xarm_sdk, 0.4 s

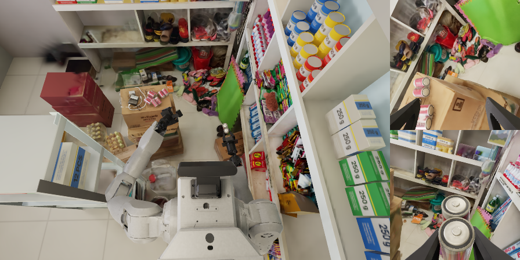R 523 -192 147, 99 16 -4, 17 -96 24, 33. L 670 158 149, 77 -34 -54, -64 -47 -61, 69. Camera 16 44 1358, 39 -2 -92, -3 -100 1
right.set_servo_cartesian([523.0, -192.1, 146.7, 99.4, -76.2, 90.4])
right.set_gripper_position(314)
left.set_servo_cartesian([669.6, 158.0, 148.7, -131.7, -35.0, -86.5])
left.set_gripper_position(656)

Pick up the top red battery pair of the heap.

right.set_servo_cartesian([505.6, -249.2, 143.2, 118.9, -79.7, 58.2])
right.set_gripper_position(177)
left.set_servo_cartesian([686.6, 174.1, 127.3, -132.3, -42.7, -69.6])
left.set_gripper_position(678)
